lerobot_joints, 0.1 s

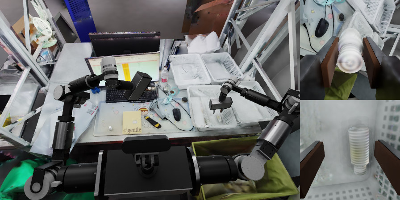R joints 12 41 -22 -92 90 84 43, 461 -563 76, 1 -18 -98, -2 -98 18, 47. L joints -24 97 -31 -79 100 -85 51, 419 -39 468, 44 -57 -70, 43 -55 72, 22. Camera -129 -1 1172, 56 -3 -83, -6 -100 0
{"right_j1.pos": 12.5, "right_j2.pos": 41.4, "right_j3.pos": -22.4, "right_j4.pos": -91.5, "right_j5.pos": 89.9, "right_j6.pos": 83.5, "right_j7.pos": 43.2, "right_grip.pos": 63, "left_j1.pos": -24.5, "left_j2.pos": 97.3, "left_j3.pos": -30.7, "left_j4.pos": -79.0, "left_j5.pos": 100.0, "left_j6.pos": -84.8, "left_j7.pos": 50.6, "left_grip.pos": 30}

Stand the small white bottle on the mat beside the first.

{"right_j1.pos": 11.8, "right_j2.pos": 39.2, "right_j3.pos": -23.4, "right_j4.pos": -93.8, "right_j5.pos": 87.3, "right_j6.pos": 83.0, "right_j7.pos": 40.7, "right_grip.pos": 63, "left_j1.pos": -24.5, "left_j2.pos": 97.3, "left_j3.pos": -30.7, "left_j4.pos": -79.0, "left_j5.pos": 100.0, "left_j6.pos": -84.8, "left_j7.pos": 50.6, "left_grip.pos": 0}
